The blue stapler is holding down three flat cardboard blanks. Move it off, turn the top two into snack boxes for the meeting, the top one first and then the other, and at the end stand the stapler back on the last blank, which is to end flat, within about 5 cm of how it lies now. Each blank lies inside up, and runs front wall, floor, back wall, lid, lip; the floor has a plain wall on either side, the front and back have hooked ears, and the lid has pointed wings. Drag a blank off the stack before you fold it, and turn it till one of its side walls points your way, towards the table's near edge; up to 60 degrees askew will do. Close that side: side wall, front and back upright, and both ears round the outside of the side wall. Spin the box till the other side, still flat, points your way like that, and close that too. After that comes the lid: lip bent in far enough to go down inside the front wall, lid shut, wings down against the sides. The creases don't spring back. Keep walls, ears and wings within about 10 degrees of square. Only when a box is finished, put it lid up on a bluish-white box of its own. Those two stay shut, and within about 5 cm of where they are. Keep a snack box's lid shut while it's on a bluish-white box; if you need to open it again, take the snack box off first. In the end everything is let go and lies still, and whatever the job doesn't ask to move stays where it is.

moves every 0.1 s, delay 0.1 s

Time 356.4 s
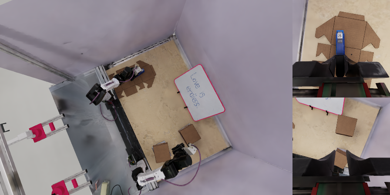C584 R561794188547577543567500426039 L476868334560570540555500417028

L498502498499500501513
L498502499
L498501499
hold
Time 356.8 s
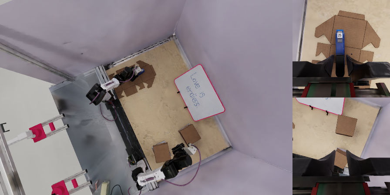C584 R561794188547577543567500426039 L476868333559570539555500417046

L499500500500500501516
L499499500500500500516
L495488497500500500511
L491476495
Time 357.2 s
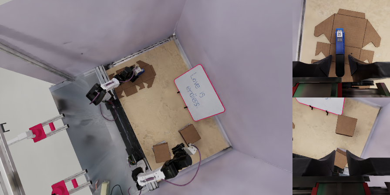C584 R561794188547577543567500426039 L475869333558571538555500417061

L486461491
L485450489
L486442488
L486440485
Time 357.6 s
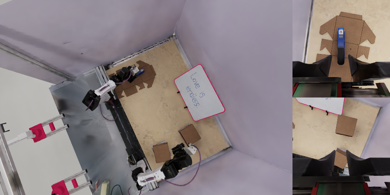C584 R561794188547577543567500426039 L471858331559570541556501417062

L485440482497501502500
L483442479496501503500
L482446479495501503500
L482449480495501503500
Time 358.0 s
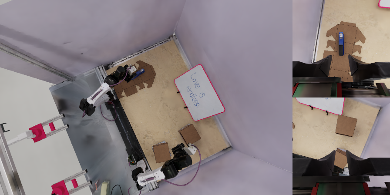C584 R561794188547577543567500426039 L467838328560568543556502417062

L487468484495501503500
L492485488496501503500
L496498491496501502500
L499499494497501501500
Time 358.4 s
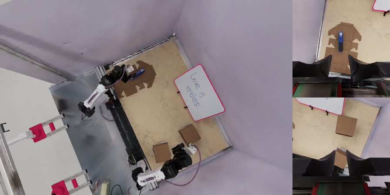C584 R561794188547577543567500426039 L464828325559570541556501417062

L502496498
L503494499
L503493500
L504493501
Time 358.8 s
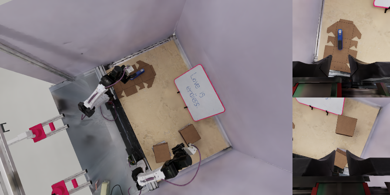C584 R561794188547577543567500426039 L463829323557572539556500417062

L503495501
L502498501
hold
hold
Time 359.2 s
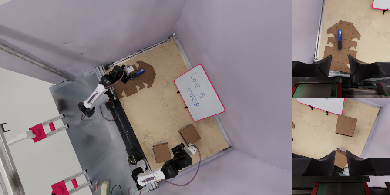C584 R561794188547577543567500426039 L463827323559571539556500417062

hold
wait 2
L499514500499500503505
L498530500497501505505
L498531500497501506500
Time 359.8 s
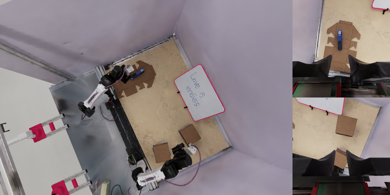C584 R561794188547577543567500426039 L463827323559571539556500417062

L496543499496501508505
L495546500496501509505
L494546501497501509500
L494550501496501510505
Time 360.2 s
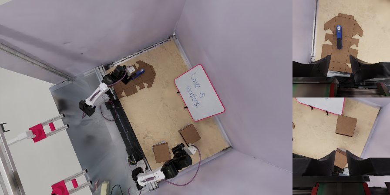C584 R561794188547577543567500426039 L463838323554577534555498417070

L494550502497501510505
L495547502498501509500
L495548502498501509505
L496548502498501509500
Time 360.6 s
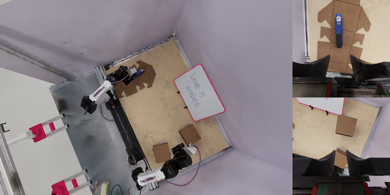C584 R561794188547577543567500426039 L461852323547583528555497417076

L497546502498501509500
L496543502499501508500
L497535502500501506500
L497530502502501505500
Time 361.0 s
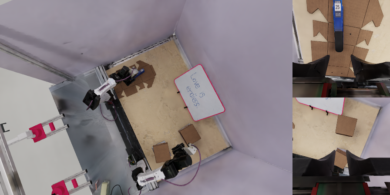C584 R561794188547577543567500426039 L461864323541588523554497416079

L497526501502501503500
L496525500502501503500
L494521499502500503500
L495517498502500503500
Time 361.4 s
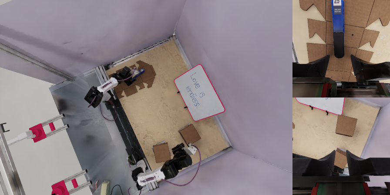C584 R561794188547577543567500426039 L462870323540589523554498416079

L494512498
L494510497
L494510498
L495510499499500503500
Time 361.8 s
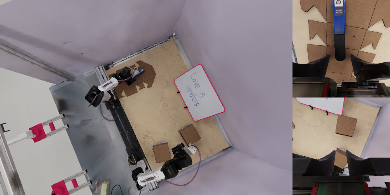C584 R561794188547577543567500426039 L462872325541588525554499416079

L498510502499500504500
L502508506499500503500
L507505511
L509504514501499502500
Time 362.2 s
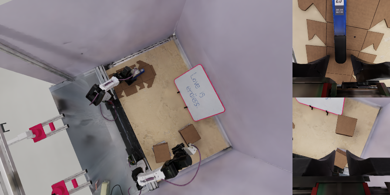C584 R561794188547577543567500426039 L463873326539589524554499416079

L510504515
L510504514
L508504512
L506504509500498501500
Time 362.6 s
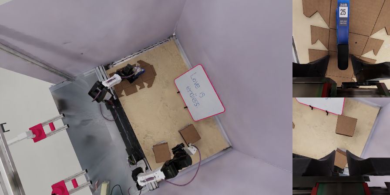C584 R561794188547577543567500426039 L467873330539589524555499416079

L502504505
L500504502
L499504500
L498504500
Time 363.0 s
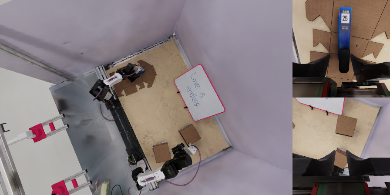C584 R561794188547577543567500426039 L468873332539589525555499416079

L498496500
L498488500
L497475499
L495465497
L489451493
L484442490
